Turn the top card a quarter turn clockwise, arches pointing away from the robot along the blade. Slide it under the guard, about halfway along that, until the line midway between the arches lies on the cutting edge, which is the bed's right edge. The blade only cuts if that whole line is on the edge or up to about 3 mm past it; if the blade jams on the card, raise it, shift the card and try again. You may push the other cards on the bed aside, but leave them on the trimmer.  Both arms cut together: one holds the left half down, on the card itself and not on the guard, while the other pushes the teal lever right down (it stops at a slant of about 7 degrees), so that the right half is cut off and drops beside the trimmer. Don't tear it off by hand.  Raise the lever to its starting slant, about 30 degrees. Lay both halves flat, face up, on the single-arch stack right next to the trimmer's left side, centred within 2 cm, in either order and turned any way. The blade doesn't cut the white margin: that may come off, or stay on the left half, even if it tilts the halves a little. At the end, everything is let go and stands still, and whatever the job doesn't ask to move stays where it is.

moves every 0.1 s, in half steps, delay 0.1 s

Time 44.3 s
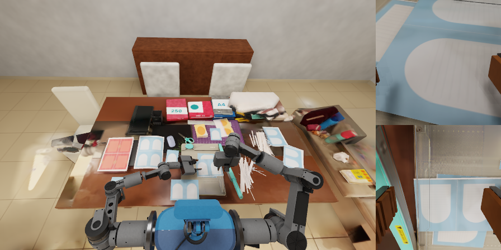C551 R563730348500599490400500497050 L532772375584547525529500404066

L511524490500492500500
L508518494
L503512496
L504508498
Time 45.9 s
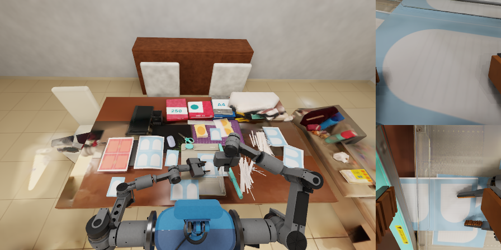C551 R563730348500599490400500497050 L548776374585547526529500404066

L528500497
L529500499
L527502500500502500500
L522502500
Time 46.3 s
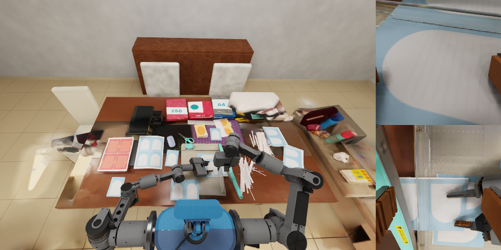C551 R563730348500599490400500497050 L554776374585546525528500404066

L520500499
L515502499
L513502498
L508500498
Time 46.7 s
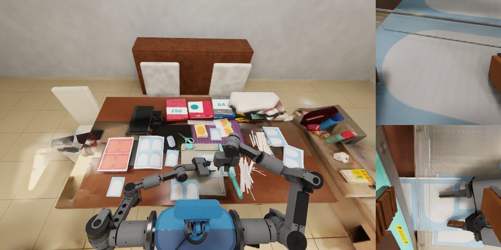C551 R563730348500599490400500497050 L558776374585546525528500404066

hold
hold
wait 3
L503502501500502500500
L505502502
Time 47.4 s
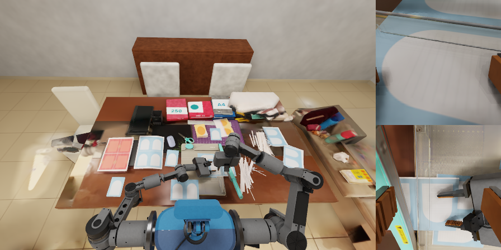C551 R563730348500599490400500497050 L559776374585546525528500404066

L503500501500502500500
hold
hold
hold
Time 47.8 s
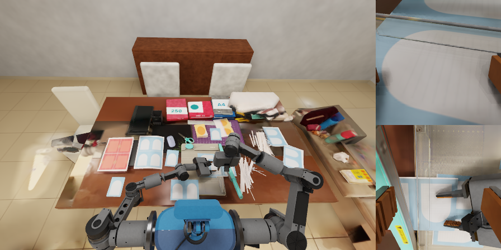C551 R563730348500599490400500497050 L560776374586546524526500404066

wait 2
R511498490496502500500
R520494481491502500500
R535488467485500501500
R549484451479500499500
